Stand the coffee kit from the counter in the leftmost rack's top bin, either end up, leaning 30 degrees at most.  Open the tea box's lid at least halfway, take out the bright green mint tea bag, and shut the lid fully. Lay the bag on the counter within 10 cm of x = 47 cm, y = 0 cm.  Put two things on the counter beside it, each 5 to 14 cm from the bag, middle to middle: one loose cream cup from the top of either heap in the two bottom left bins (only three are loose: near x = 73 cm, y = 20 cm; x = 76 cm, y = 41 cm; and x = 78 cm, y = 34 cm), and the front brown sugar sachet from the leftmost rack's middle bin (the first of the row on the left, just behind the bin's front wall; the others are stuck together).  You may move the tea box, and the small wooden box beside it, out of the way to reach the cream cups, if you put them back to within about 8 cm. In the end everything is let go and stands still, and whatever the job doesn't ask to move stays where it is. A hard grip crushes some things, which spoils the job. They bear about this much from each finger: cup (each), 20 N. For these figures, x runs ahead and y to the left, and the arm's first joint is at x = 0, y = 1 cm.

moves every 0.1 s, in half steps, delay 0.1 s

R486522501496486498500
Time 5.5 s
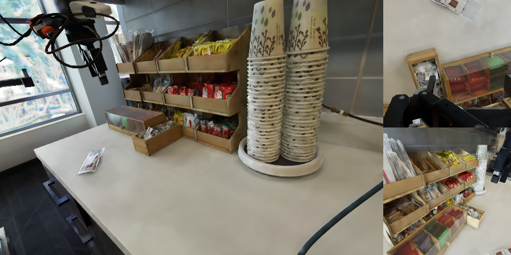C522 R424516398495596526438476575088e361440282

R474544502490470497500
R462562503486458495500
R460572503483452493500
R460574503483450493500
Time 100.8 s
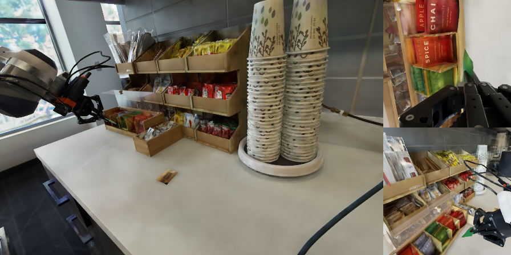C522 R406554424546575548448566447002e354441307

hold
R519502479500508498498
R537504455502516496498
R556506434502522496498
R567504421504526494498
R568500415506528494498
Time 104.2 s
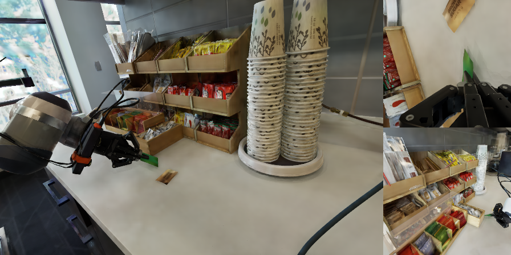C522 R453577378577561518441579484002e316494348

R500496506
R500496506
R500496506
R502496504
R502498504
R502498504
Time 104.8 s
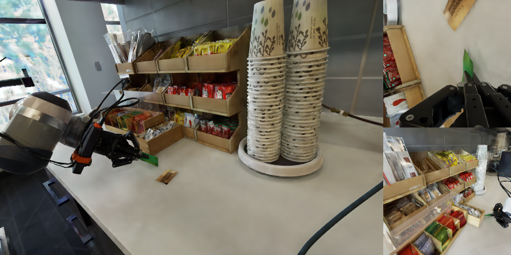C522 R453576379577561519441579485002e316494348

hold
hold
hold
hold
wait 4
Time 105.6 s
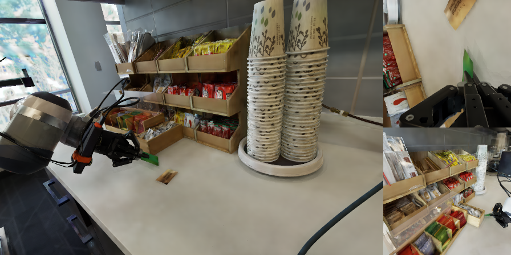C522 R453576379577561519441580485002e317494348

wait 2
R494498498500502500520
R490498497500502500520
R471490492502502502518
R451482489502502502509
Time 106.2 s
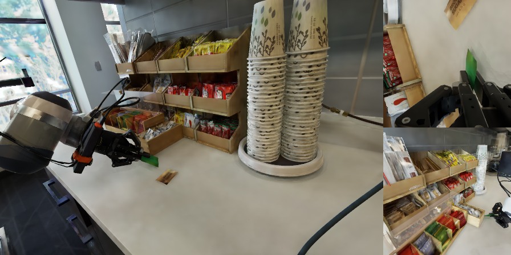C522 R453576379577560519441580485021e316492346

R443454494507508514500
R438434496514512527500
R440426504521518541500
R444442504524520555500
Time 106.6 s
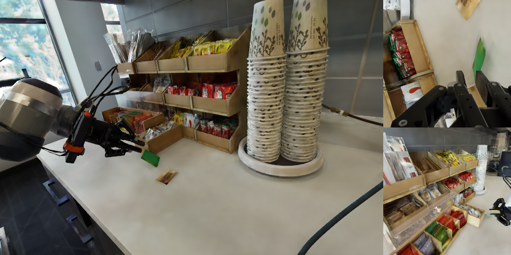C522 R449560383579557522442582493022e317477332

R440488508524520564500
R431538517521518573500e733302306
R430578525517516573500
R436582532516516563500
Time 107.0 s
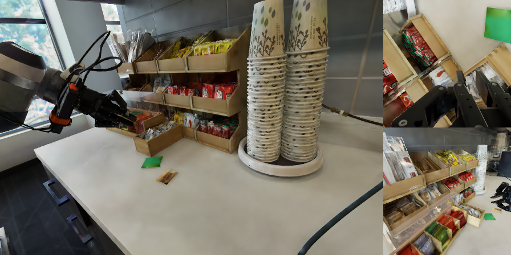C522 R444548387567569527426565517022e334449306

R445570544518518551500
R451556547519520543500
R453552551521522539500
R454552553523524537500
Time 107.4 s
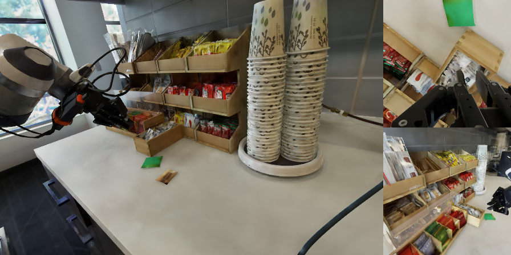C522 R439552394554577532417545533022e349442300

R450554558525524536500
R450554562527524538500
R452554561529526538500
R454552561529526538500
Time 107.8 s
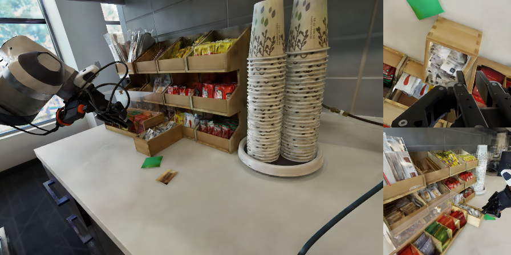C522 R435555404547579539417525550022e355441305

R460562561526524534500
R468566556524520530500
R473564548518516525500
R482562535511512519500
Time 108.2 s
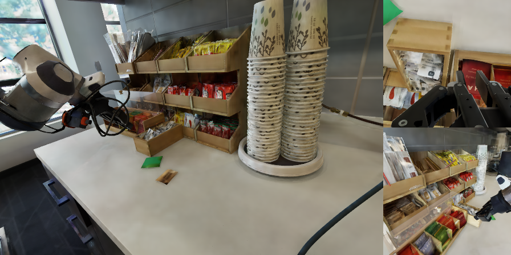C522 R431561412541579546421506561022e359443315

R490554525505506512500
R493546517500502506500
R495538512
R495534510
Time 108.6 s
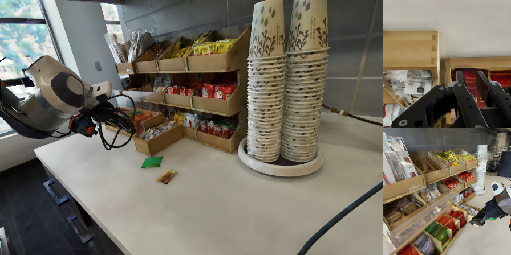C522 R432567416538580547423499563022e361445323

R495530510
R495528508
R495528508
R495526508
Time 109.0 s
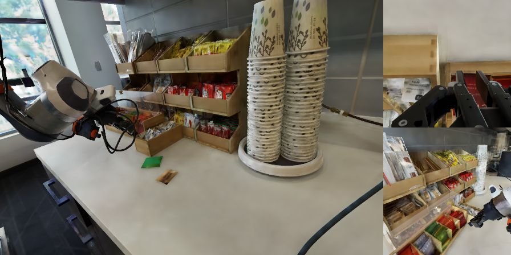C522 R433570417538580547423499563022e362447327

R492520507
R492514507
R490510507
R488508505
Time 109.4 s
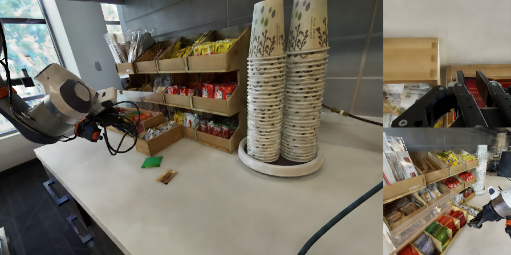C522 R433572417538580547423500563022e362448329

R488508505
R488510505
R490508503
R494506502
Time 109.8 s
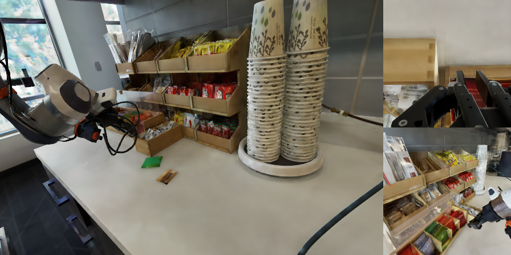C522 R432573417538580547422500563022e361448329

hold
hold
hold
hold
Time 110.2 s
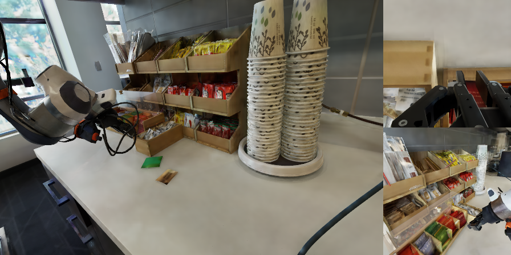C522 R432573418538580546422501563022e361449330

hold
R507504508
R513508515
R513508515
R517506517
R515506517
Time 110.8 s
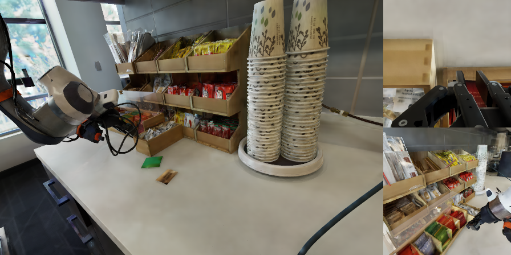C522 R433574419538580546423500563022e362450332

R511504515
R511502515
R513500515
R513500517
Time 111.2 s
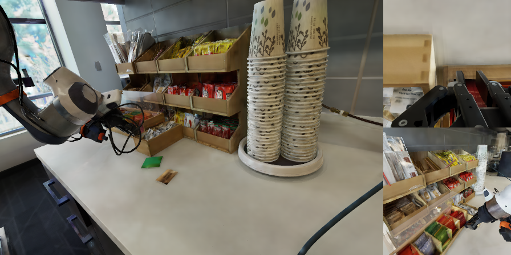C522 R435575421538580546423500564022e364450334

R515498517
R513498513
R509498507
R504498504
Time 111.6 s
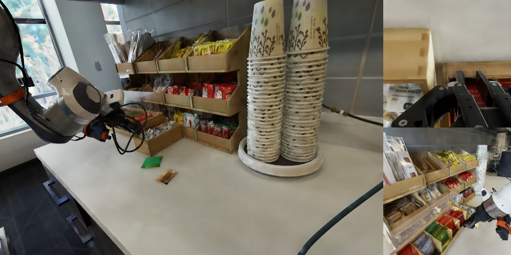C522 R436575423538580547423499564022e365451335

R502498504
R504498504
R504498502
R504498502
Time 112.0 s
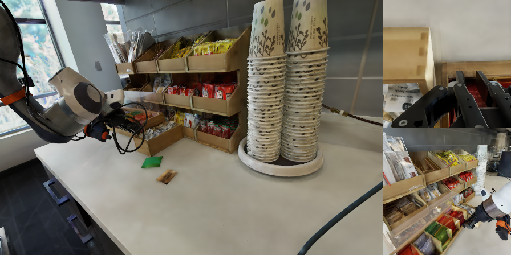C522 R436575423538580547423500563022e366451335

R504496502
R504498500
R502498500
hold
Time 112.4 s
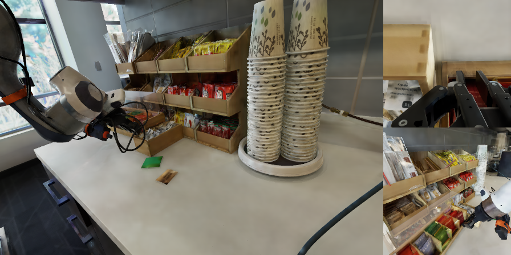C522 R437575424538580546422501563022e366451335

hold
hold
R489494485500500502518
R478488471500500502518
R461464463500500502515
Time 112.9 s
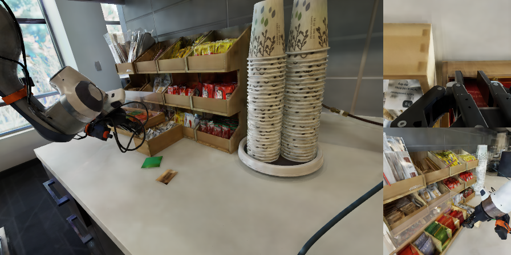C522 R437574424539580546422501563034e364450333

R445446456498500504506
R441430464498498506500
R436438470495498512500
R444450474495496512500
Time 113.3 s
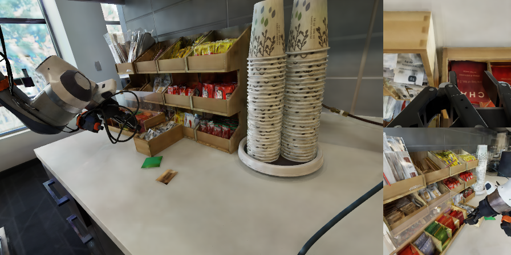C522 R433561421542578546424503564040e361445323

R448468475493496515500
R448486473491494515500
R448482479487494515500
R445480484487494515500
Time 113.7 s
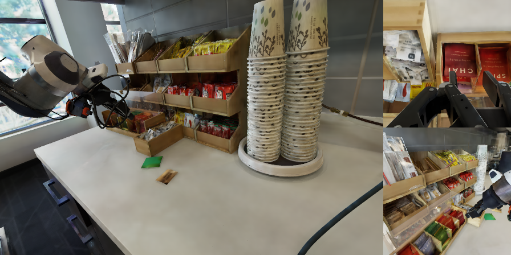C522 R430552421540580546424501565040e363441308

R435448490485494515500
R431422511483494515500
R432398529483494513500
R437392552481494513500
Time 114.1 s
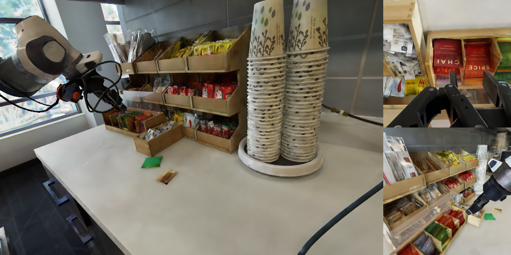C522 R423539424535584542424500565040e362439300

R445400568479494515500
R452424585479494519500
R455444603478494524500
R463494597480492523500
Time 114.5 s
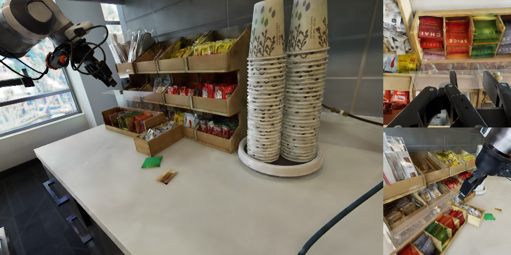C522 R417518434534587536424503565040e363439300

R472532584483494521500
R482558563487494517500
R485566547489496515500
R484560533489496513500
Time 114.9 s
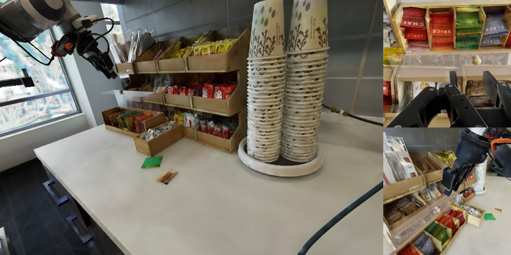C522 R415517445528590533424500564040e371440308

R480550525489496511500
R479546521491496509500
R477544520491496509500
R477546518490494507500
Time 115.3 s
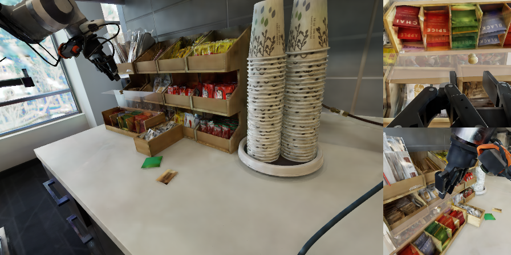C522 R416519448527591532424500565040e376441312

R477546516490494507500
R477546510490494507500
R476544506490496507500
R476542502490496507500
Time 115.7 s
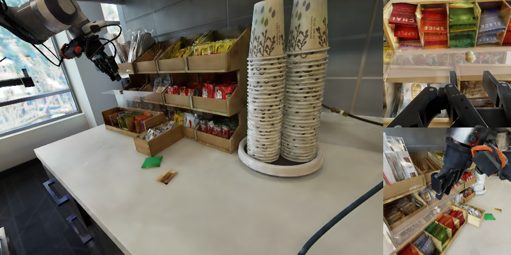C522 R416520450526591531424500565040e378442313

R476540500490496507500
R474540498492494507500
R476540498492494507500
R478536498492496507500
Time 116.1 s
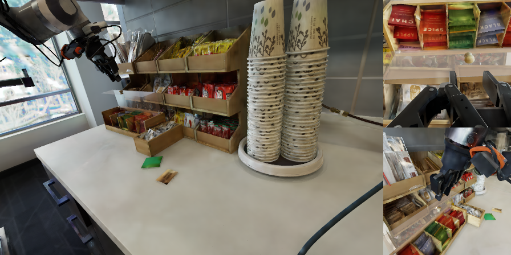C522 R415521451525592530423500564040e378442314

R486526497494496504500
R494514496
hold
R502496498
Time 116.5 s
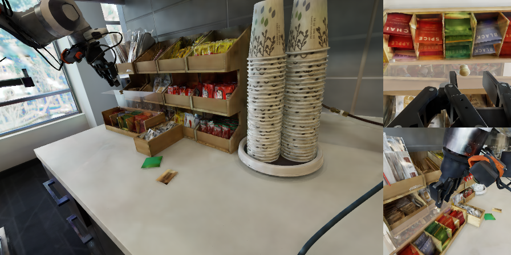C522 R413525451523593528423500563040e380443316

R502496498
R502496498
R500496498
R500494498
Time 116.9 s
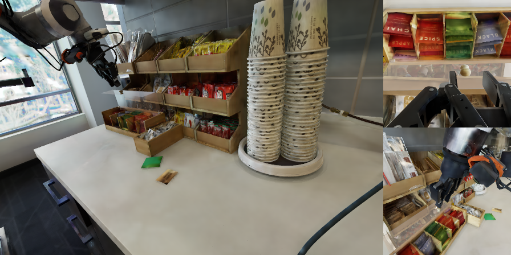C522 R413525450523593528422500563040e380443316

R498494498
R498496498
hold
hold
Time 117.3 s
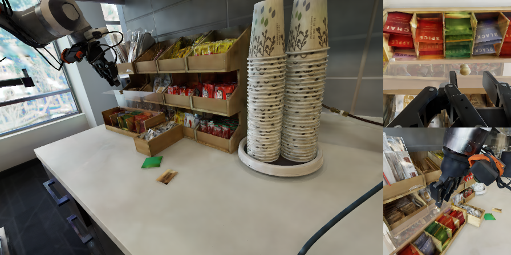C522 R413525451523593528422500563040e380443316

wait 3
R504516502
R508526505
R509534509
R509536513
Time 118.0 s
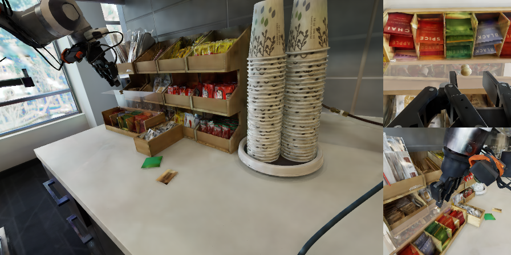C522 R413526450522593528422500563040e380443316

R509532515
R509528519
R509526521
R509526521
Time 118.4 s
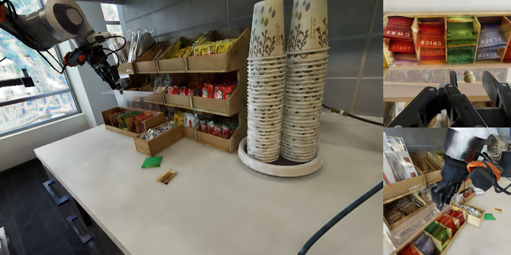C522 R414529450522594526422500563040e381444317

R509526521506500498500
R509524521506500498500
R507520520506500498500
R505516518
